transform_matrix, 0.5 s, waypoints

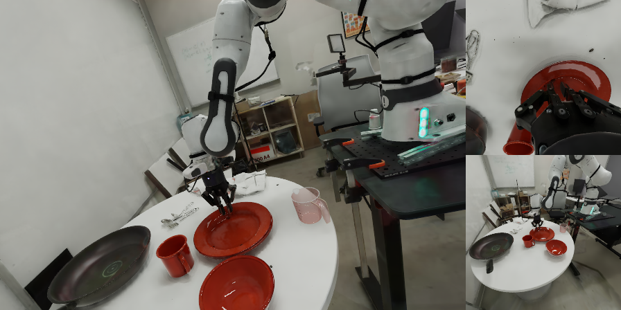R 600 -2 44, -3 7 -100, -99 14 4, 22. Camera 381 672 455, 18 -94 -30, -95 -9 -31
matrix: -0.143 -0.989 -0.030 0.600 -0.987 0.140 0.074 -0.002 -0.069 0.041 -0.997 0.044; gripper: 0.022

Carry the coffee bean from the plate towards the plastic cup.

matrix: 0.294 -0.956 -0.021 0.602 -0.953 -0.295 0.069 -0.003 -0.072 -0.001 -0.997 0.031; gripper: 0.023
